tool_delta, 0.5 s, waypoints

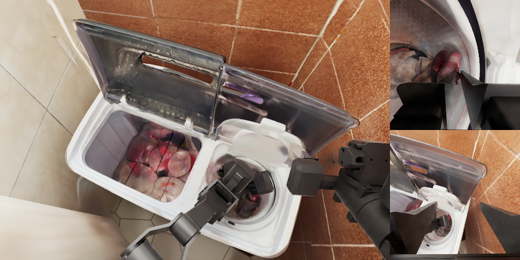R 255 420 140, 5 63 77, 100 0 -7, 86. L 194 761 162, 67 67 32, 69 -72 6, 8. Camera 708, 0 90 43, 100 0 0

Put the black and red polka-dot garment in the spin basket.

R500500500500500500499 L496482520505501490492
